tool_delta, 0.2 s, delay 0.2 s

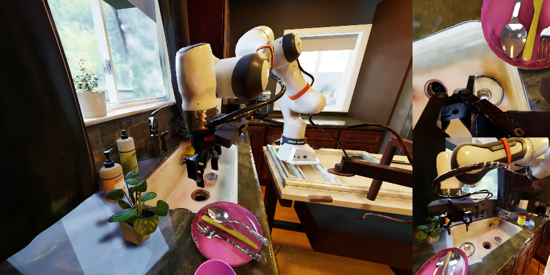R 6 254 393, 10 99 10, -51 14 -85, 82. Camera 377, 0 31 95, 100 0 0

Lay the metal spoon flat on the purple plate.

R504466478503503500506
